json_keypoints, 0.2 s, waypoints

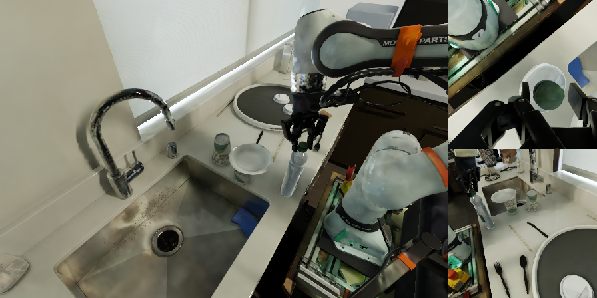R 222 34 387, -23 19 -95, 64 76 0, 46. Camera 138 558 824, 42 -59 -68, -81 -58 0
{"arm": {"points": [250.1, 11.0, 501.2, 200.6, 8.9, 387.0, 243.4, 59.6, 386.8]}}

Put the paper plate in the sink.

{"arm": {"points": [267.8, -3.9, 546.1, 220.1, -4.7, 431.2, 262.7, 46.1, 432.2]}}
